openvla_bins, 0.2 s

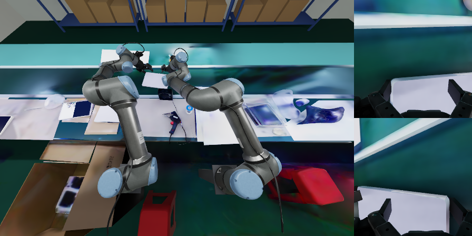R -104 -426 1015, -45 2 89, 85 31 43, 88. L -273 -454 1033, 46 13 88, 89 0 -46, 88. Camera 771, -1 -42 -91

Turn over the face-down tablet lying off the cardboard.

128 130 132 128 128 128 255 128 130 132 128 128 128 255
